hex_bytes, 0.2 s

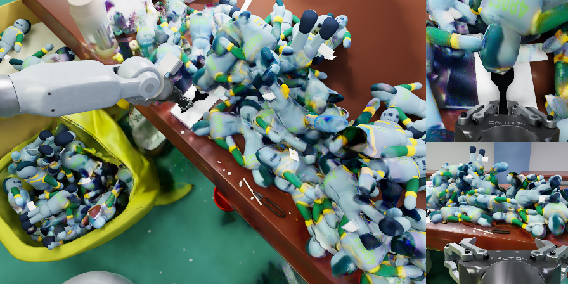R 17 633 -74, 53 29 80, 83 1 -56, 101. L -83 770 506, 32 88 34, 73 0 -69, 18. Camera 785, -1 90 43, 100 1 0

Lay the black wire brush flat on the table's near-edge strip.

8008008008008008000007F78087F37F8800800FFF
